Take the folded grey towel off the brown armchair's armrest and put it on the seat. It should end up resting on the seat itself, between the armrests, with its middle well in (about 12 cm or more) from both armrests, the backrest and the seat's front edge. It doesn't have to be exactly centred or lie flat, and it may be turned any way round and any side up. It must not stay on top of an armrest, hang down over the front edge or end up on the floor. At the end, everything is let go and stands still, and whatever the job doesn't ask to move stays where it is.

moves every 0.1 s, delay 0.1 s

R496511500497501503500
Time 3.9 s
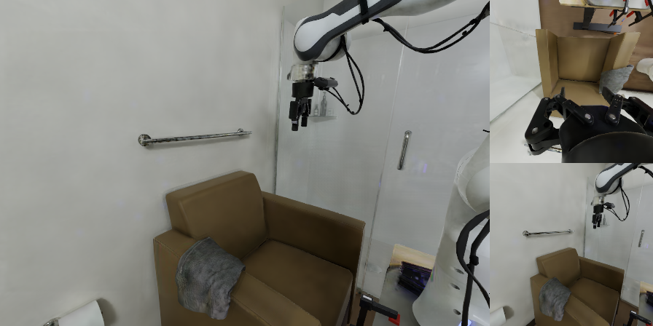C512 R553506440505599516441516421088e616437329

R491523500493501506500
R484540500489502511500
R480551502485502515500
R477560503483502517500
R475563504482503518500
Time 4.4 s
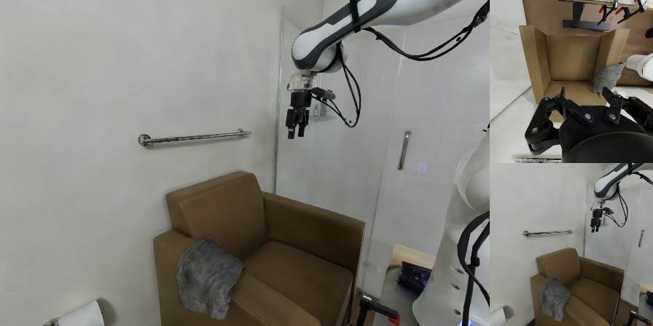C512 R549517439495600505438501422088e613437333

R473564504482503519500
R471564504482503519500
R471564505482503519500
R471564506482503519500
R472563507483503519500
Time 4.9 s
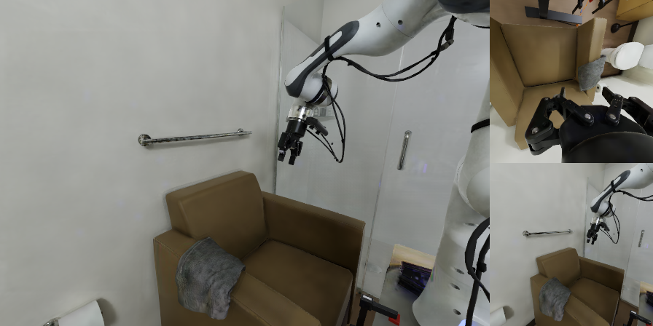C512 R540542438471594481438466429088e603440347

R472563510483503519500
R472562511483503519500
R472561511482502519500
R471560511481502520500
R470560511481502520500
